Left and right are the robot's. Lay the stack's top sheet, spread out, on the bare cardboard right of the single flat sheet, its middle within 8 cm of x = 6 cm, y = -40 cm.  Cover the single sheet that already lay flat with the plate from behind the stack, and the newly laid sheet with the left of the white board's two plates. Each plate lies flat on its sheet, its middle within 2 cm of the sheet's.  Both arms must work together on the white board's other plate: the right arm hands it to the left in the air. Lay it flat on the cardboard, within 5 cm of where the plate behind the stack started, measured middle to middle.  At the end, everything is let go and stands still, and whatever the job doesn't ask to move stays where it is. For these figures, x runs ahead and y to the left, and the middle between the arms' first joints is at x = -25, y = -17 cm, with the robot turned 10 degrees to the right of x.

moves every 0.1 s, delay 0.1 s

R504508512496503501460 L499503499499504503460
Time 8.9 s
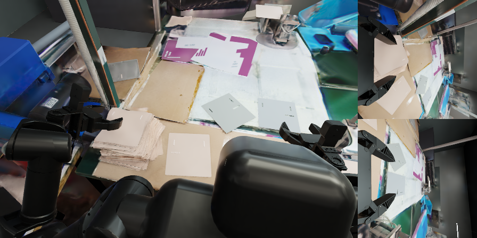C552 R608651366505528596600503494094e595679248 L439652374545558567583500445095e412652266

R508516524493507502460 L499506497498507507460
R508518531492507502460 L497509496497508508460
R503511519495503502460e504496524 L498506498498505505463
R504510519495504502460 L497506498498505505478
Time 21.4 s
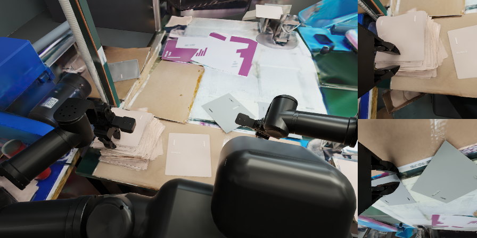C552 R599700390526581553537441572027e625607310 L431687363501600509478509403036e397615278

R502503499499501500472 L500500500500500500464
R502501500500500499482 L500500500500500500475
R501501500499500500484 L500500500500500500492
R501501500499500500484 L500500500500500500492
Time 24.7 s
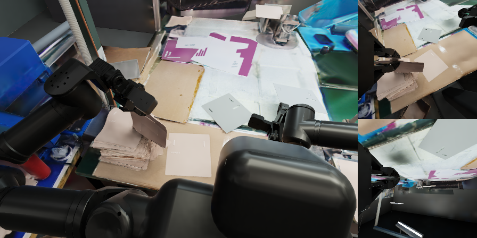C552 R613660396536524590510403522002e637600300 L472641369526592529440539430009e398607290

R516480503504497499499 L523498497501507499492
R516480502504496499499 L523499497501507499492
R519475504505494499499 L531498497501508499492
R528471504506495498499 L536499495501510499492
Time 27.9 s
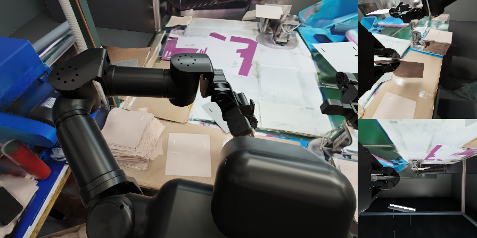C552 R653624403508500600500400501002e656592262 L563641350561579503421561490009e440587337

L522500494500504498492
L523500494500504498492
L531499492501506496492
L535500489501507496492
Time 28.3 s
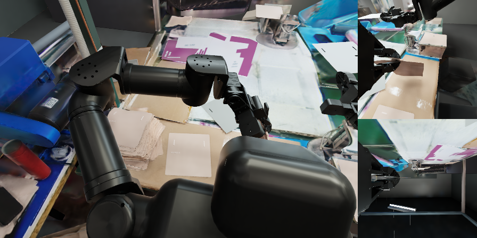C552 R653624403508500600500400500002e656592262 L575642347564577499423564497009e449588341

L522500494500504497492
L522500494500504497492
L530500492500506497492
L536500488500507496492
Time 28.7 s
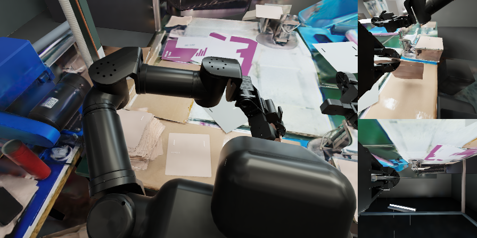C552 R653624403508500600500400500002e656592262 L586642343567574494426567503009e458590344

L523499494500504497492
L522500494500504498492
L530499492500506497492
L536500488500507496492
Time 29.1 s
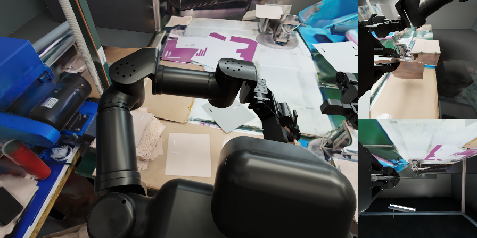C552 R653624403508500600500400500002e656592262 L597642340569571489429570509009e469592345

L523500495500504497492
L522500494500504497492
L530501493500506496492
L536502488500508496492
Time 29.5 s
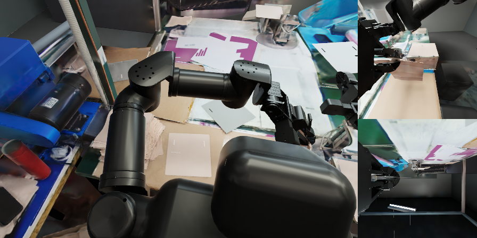C552 R653624403508500600500400500002e656592262 L608643336572568483434574514009e479594345

L522501495500504498492
L499512502500502499492
L485523507501502500492
L486522505
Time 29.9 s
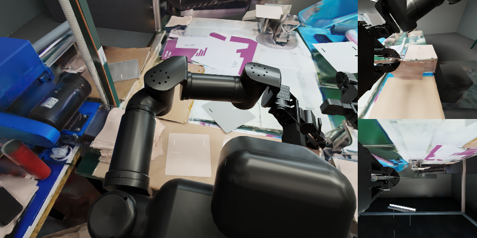C552 R653624403508500600500400500002e656592262 L613647335572566479437575519009e486597345

L483516503500501502492
L475516505500501503492
L475516508500500503492e482509503
L475515507501501504492e482508502
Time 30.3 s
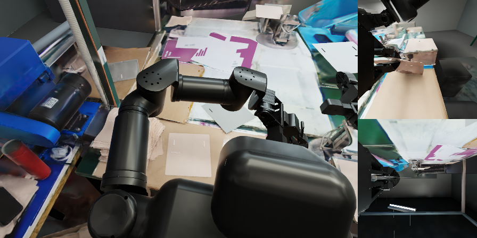C552 R653624403508500600500400500002e656592262 L605654338570568479435573520009e479600346

L472514506501501504492
L475512507501500503492
L475516506501500504492
L473518506501501505492
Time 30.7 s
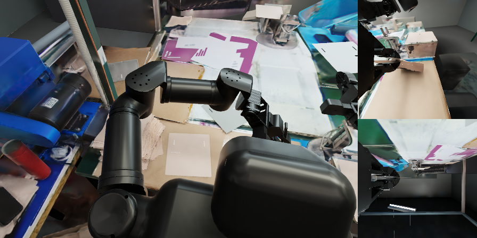C552 R653624403508500600500400500002e656592262 L594660341566572480431569521009e472602347

L475517507501501505492
L478519507502500505492
L477523506502500506492
L480522505502500505492
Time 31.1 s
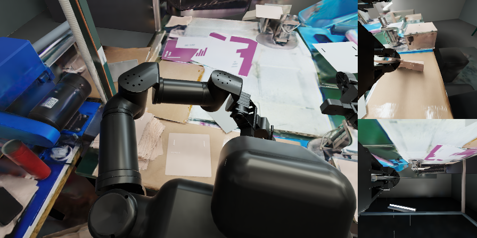C552 R653624403508500600500400500002e656592262 L584668344561577481426563523009e467603347

L481523505502500505492
L480526505501500506492
L482523505501500506492
L483525505502500506492
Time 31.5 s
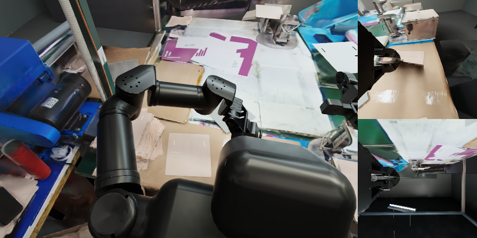C552 R653624403508500600500400500002e656592262 L576678346554582483421557524009e464604346

L483528506502500507492
L488522504501500505492
L492518503501500504492
L492519502501500504492
